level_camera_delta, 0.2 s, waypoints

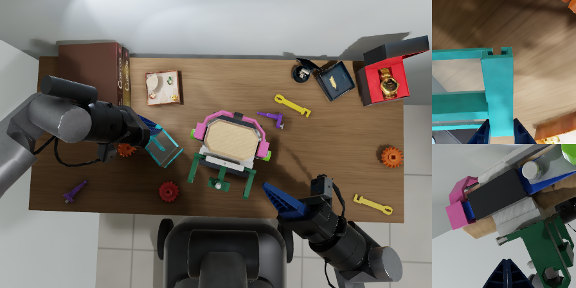R 80 578 -49, -74 -27 62, -49 84 -22, 0. L -188 782 94, 45 89 -1, -65 33 68, 17. Camera 858, -4 100 6, 100 4 0

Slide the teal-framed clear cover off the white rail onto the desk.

R500500500 L506511493498501502487
